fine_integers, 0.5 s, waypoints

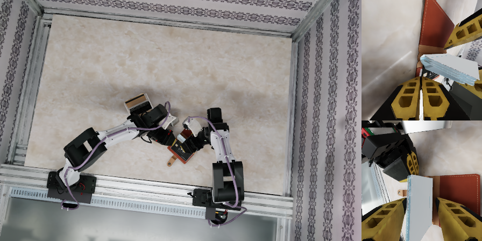R 219 -156 42, -15 62 -77, 70 -48 -53, 52. L 214 -93 16, -27 -65 -71, -28 -65 70, 0. Camera 55 -150 1451, 18 2 -98, 11 -99 0
21918,-15627,4210,-22399,-9992,-1639,5181,21352,-9269,1634,23193,-4738,-1827,0

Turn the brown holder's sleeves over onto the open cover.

21567,-15560,4355,-22246,-9917,-1447,5248,21212,-8731,1156,23479,-4594,-1992,0
